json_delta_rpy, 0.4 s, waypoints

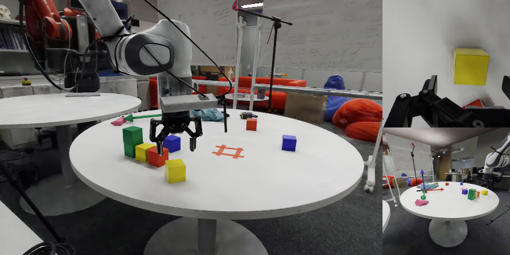R 501 -190 76, 1 -2 -100, -83 56 -2, 89. Camera 26 -580 333, 78 56 -28, 59 -81 1

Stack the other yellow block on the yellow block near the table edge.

{"arm": {"position": {"x": -6.9, "y": 2.2, "z": -38.1}, "rotation": {"roll": 1.4, "pitch": 0.0, "yaw": -1.5}}}
